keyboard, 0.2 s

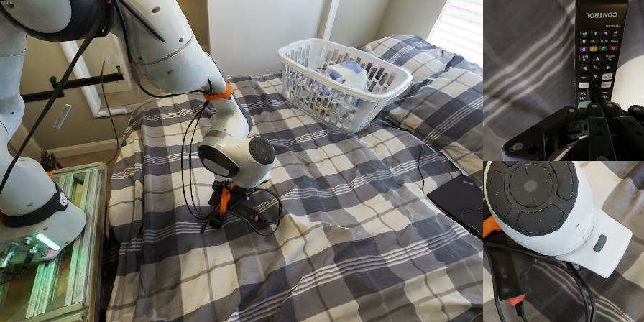R -32 686 496, -27 92 27, -92 -33 22, 0. Camera 779, 2 71 71, 100 -3 0

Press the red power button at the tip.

> d4 r7 w23 k2 l6
